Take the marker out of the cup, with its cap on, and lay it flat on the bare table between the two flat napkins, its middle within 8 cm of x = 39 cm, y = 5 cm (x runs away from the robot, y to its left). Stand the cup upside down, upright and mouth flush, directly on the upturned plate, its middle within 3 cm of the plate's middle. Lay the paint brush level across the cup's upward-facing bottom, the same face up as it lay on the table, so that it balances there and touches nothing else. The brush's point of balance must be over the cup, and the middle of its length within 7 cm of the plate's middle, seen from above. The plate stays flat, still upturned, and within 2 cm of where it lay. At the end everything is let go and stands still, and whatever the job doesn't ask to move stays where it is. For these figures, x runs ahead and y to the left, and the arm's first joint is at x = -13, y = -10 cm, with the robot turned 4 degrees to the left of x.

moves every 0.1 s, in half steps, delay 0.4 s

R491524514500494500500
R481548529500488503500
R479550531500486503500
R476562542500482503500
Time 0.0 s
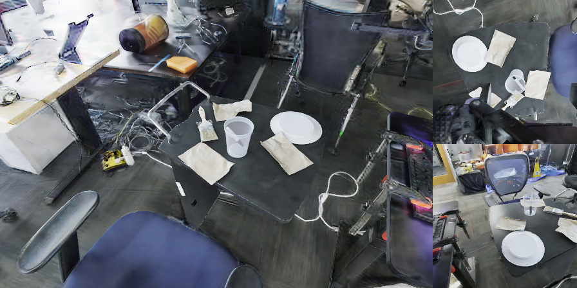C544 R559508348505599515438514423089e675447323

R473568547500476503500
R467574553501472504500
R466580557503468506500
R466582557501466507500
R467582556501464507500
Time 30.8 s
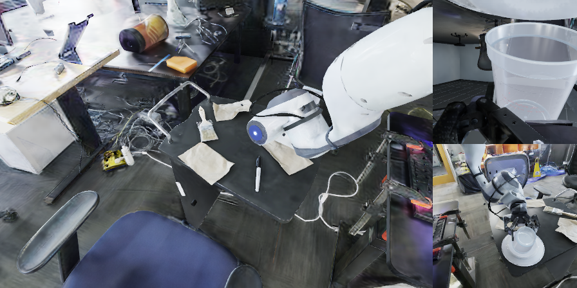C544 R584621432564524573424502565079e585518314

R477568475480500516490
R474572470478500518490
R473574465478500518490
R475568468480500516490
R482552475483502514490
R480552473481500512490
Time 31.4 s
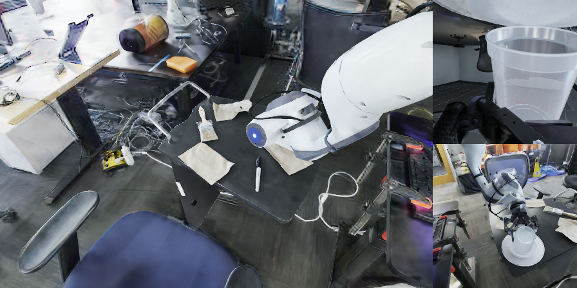C544 R583623431563525573424502565080e585519314

R480552473481500512490
R477554470481500512490
R473556465481500512490
R469558461480498514490
R467560459480498514490
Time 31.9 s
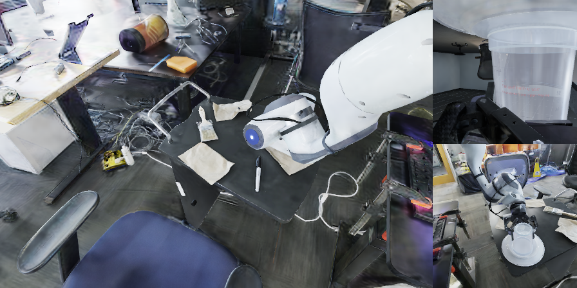C544 R581627428563530572424502565079e585518315

R470560460480498514490
R473560462481498512490
R474560464481498512490
R475560465481498509490
R475558465481498509490
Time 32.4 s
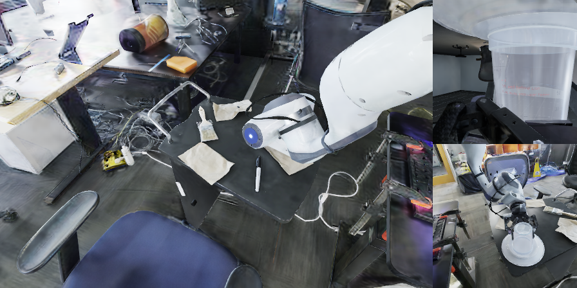C544 R580627428563531572424501565079e585518315

R477558467481498509490
R477558467481498509490
R477558467481498512490
R489530483491498505490
R500500500500500500490
hold
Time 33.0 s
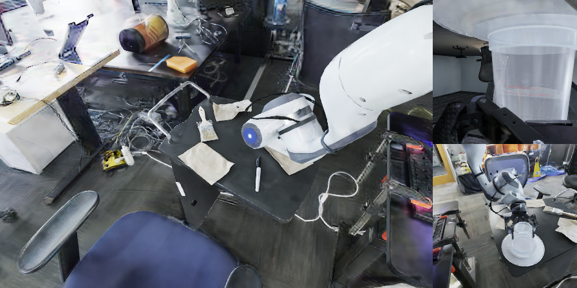C544 R579627427563531571424501566079e585517315

hold
R500500500500500500514
R500500500500500500510
R500500500500500500510
R500500500500500500505
R500496503
R498494504
R498494504
R500494503
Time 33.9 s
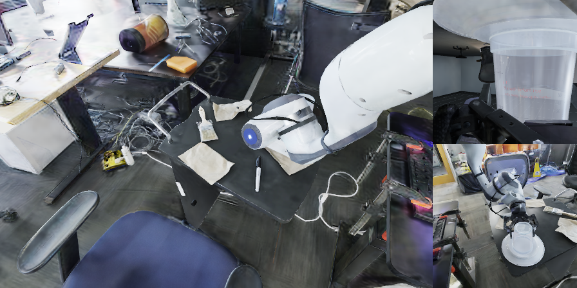C544 R579628427563531571424502566089e585517315

R499494501
R499494501
R499494501
R485484484
R471476467
R447466456496494504500
R429460449488488508500
R432458451486488511500
R425462464477482514500
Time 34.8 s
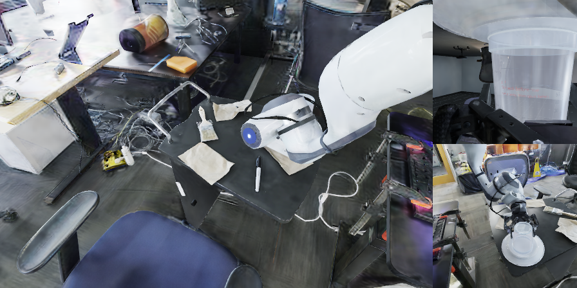C544 R579627427563531571425501566089e585517315

R421468478470476515500
R439480488471478513500
R441488490467474515500
R438494490461470517500
R430500490457466519500
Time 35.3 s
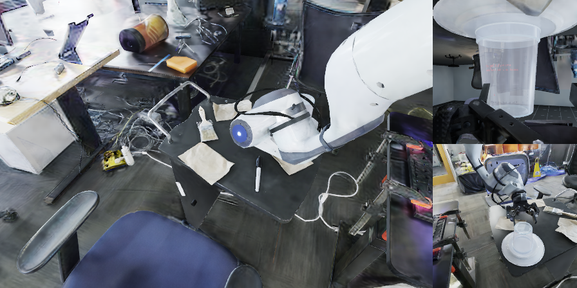C544 R565622420556538574421499561089e587510313

R427498489453464520500
R428496488450464517500
R428498485449462516500
R428502482447462514500
R428504480447460514500
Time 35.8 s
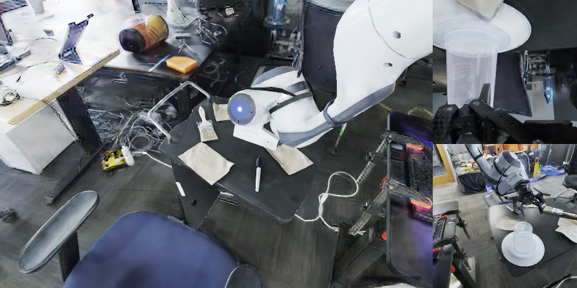C544 R548619421537558573411499546089e589499318

R427504478449460513500
R424502478449460513500
R417502479449460510500
R413502481449460510500
R407506483449462507500
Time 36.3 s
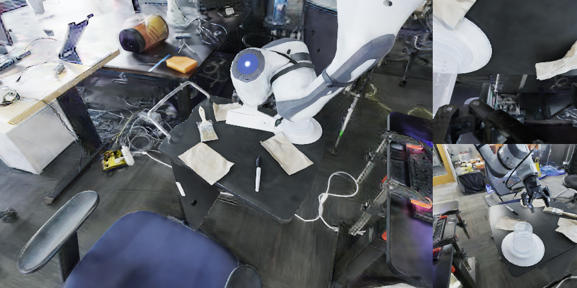C544 R535619422519577561404501529089e592490330

R404510483450462506500
R400516484450462503494
R399520483450462500494
R394530484455464499493
R397542487460468496500
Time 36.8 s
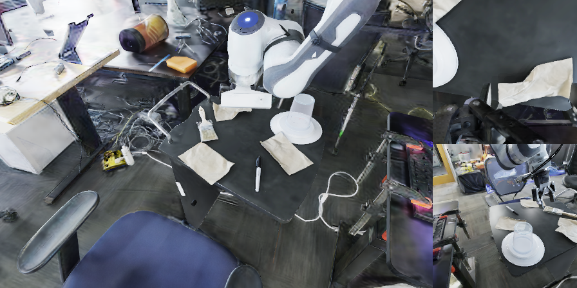C544 R521618421504592538400501507089e596484351

R406550485466472496500
R416556484473478498500
R426556482479482498500
R437554483483486500500
R445548480486488500500
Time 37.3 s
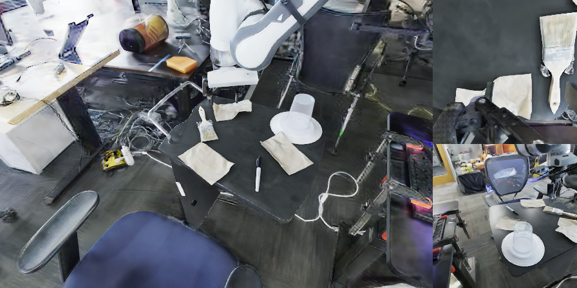C544 R506617422500599513401501487081e598491367

R454542480487490501500
R461540479490492501500
R468540478490494501500
R472542477493494501500
R475544477493494501500
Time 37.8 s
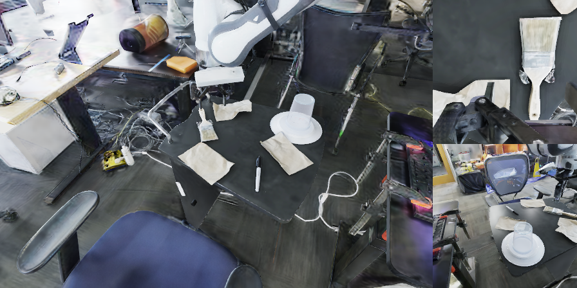C544 R497621423501600504402502480081e595505372

R479540475493494501500
R482534475493494501500
R484528474493494501500
R487524471493494501500
R487524471493494501500
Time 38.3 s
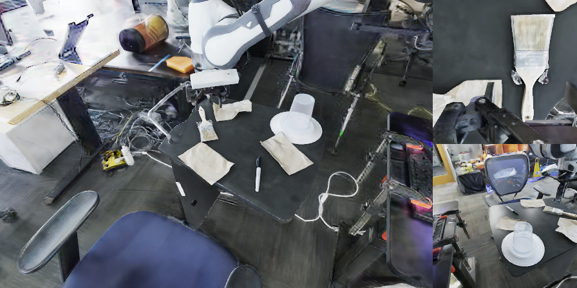C544 R494624424501600503402501479081e593511373

R489524471494494500500
R491522476494496500500
R493516484
R495508491
hold
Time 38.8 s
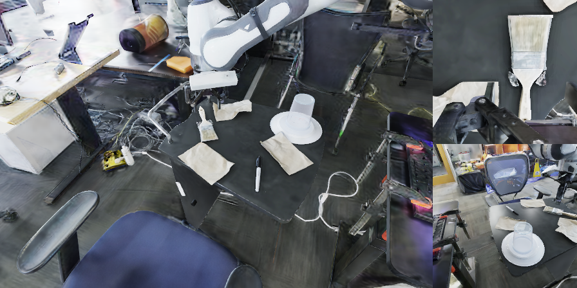C544 R493625423500600501402501478081e593514373

R500496503
R503496503
R503498503
R504498502
R504500502
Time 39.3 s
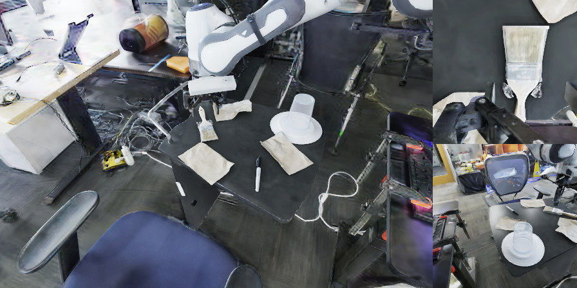C544 R491628420500600499403500477081e592517373

R504500502
R504500502
hold
hold
hold
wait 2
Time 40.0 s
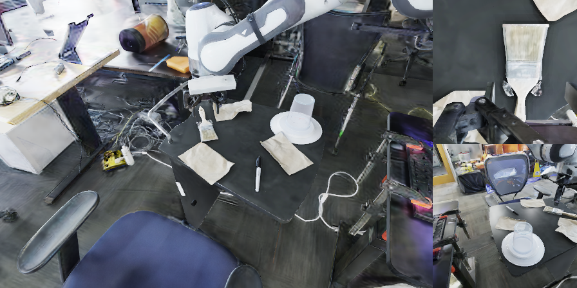C544 R491628420500600499403500477081e592517373

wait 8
R499516496
R497536494
R497556494
R494572497
R490576504
R483572508503502506500
R476560512504502507500
R474548513504502507500
R471532513504502507500
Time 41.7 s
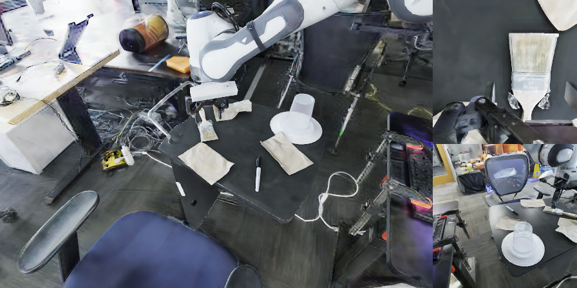C544 R494634418503600498403502476081e591519372

R471522513504502507500
R474514513504502507500
R477510514504502507500
R480510511503502506460
R480510511503502506460
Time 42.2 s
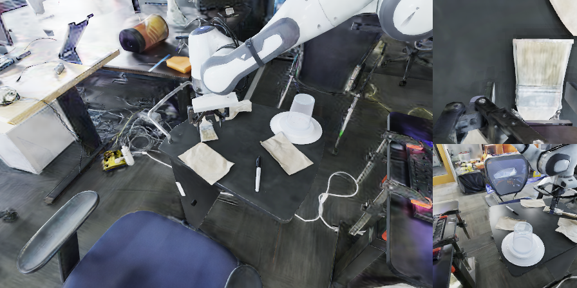C544 R495642418503600498403503476081e591526372

R481510509503502506460
R481506509503502506460
R486500508501502504460
R493494504503502503460
R494494503501502501460
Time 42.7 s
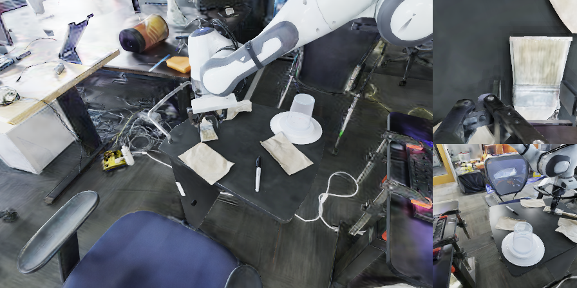C544 R493643418502600499403502476063e591528372

R499494501501502501460
R499494501
R499494501
R500494500
R500494500
